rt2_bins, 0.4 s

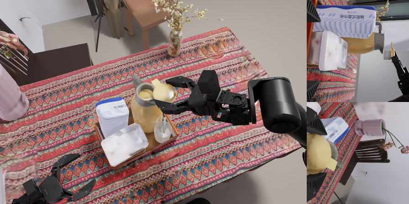R 519 -116 326, 68 57 -47, 65 -76 1, 78. L 426 198 138, 29 -94 -18, -95 -30 1, 107. Camera 222 31 925, 41 -16 -90, -37 -93 0

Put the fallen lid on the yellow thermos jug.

0 135 135 135 128 128 128 101 128 128 128 128 128 128 0
